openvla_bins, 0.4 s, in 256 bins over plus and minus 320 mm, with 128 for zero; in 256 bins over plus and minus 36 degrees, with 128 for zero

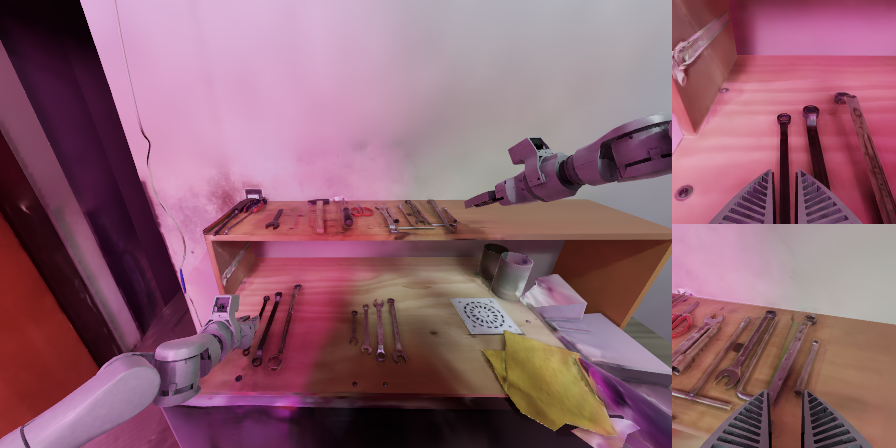R 386 -57 687, -21 17 96, 97 -11 23, 27. L -251 284 734, 2 15 99, 100 -1 -2, 18. Base. Camera 611, -1 -91 -41

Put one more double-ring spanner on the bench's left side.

128 128 128 128 128 128 58 128 128 127 128 128 128 39 128 128 128
